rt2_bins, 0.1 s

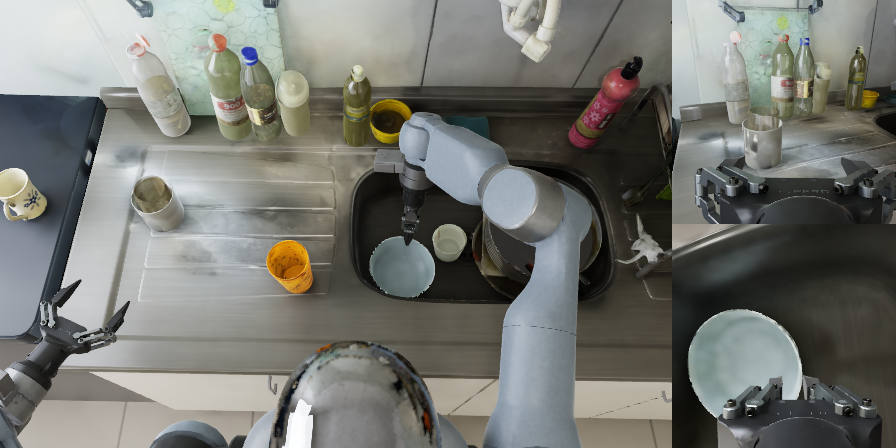R 524 -117 68, -29 1 -96, 94 -16 -29, 21. L 302 457 295, 90 -35 -26, -36 -93 -1, 103. Camera -1 3 1209, 44 4 -90, 4 -100 -3

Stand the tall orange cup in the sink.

0 129 128 149 128 128 128 200 128 128 128 128 128 128 0
